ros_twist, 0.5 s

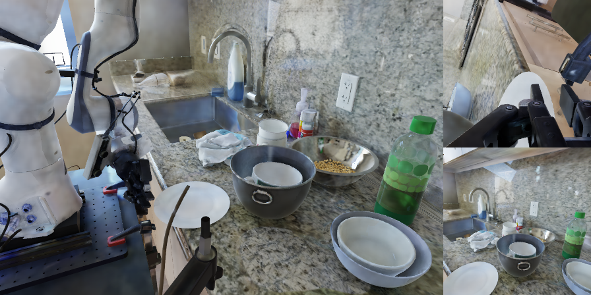R 219 -71 193, 17 -95 -25, -40 17 -90, 22. Camera 160 -680 631, 35 82 -45, 92 -39 0

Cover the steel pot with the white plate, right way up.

twist: {linear: {x: 0.008, y: -0.006, z: -0.002}, angular: {x: 0.00, y: 0.00, z: -0.01}}
gripper: {position: 0.022}
